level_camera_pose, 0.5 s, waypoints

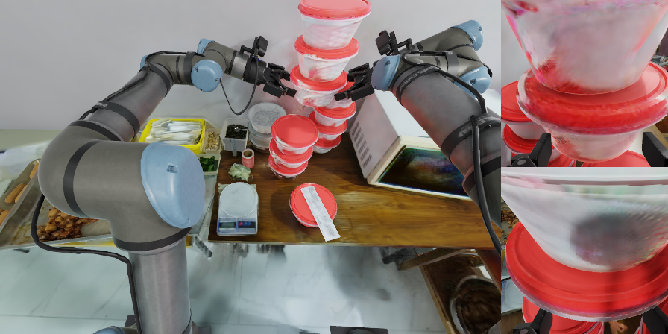R 266 381 597, -81 54 20, 27 4 96, 88. L 142 378 620, 94 30 -13, -13 -3 -99, 88. Camera 767, -2 80 61, 100 2 0
R566595399419554520527504596088 L536594405594530487487497401088

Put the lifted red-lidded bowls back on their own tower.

R561598394418554519524503597088 L532597401595529490490497401088
